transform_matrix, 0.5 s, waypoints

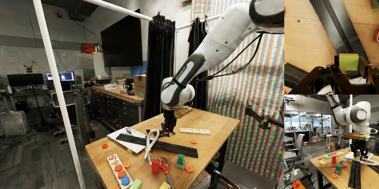R 483 -57 103, -5 0 -100, -4 100 1, 33. Camera 114 478 511, 73 -64 -24, -66 -75 -3
matrix: -0.998 -0.041 -0.046 0.483 -0.041 0.999 0.004 -0.057 0.045 0.006 -0.999 0.103; gripper: 0.033

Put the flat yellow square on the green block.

matrix: -0.999 -0.035 -0.004 0.390 -0.035 0.999 0.005 -0.002 0.004 0.005 -1.000 0.114; gripper: 0.000
